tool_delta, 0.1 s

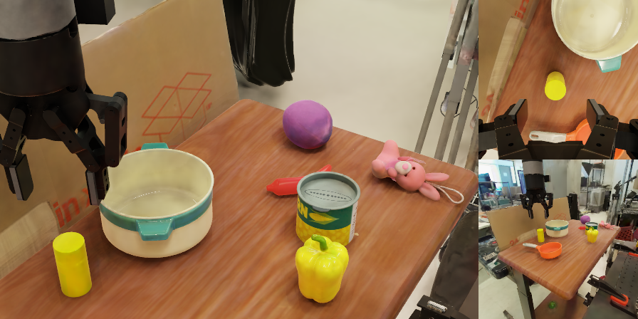R -159 368 500, 2 100 -1, 99 -2 -14, 58. Camera 494, 0 56 83, 100 0 0

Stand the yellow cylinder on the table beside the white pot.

R501499485501501500501
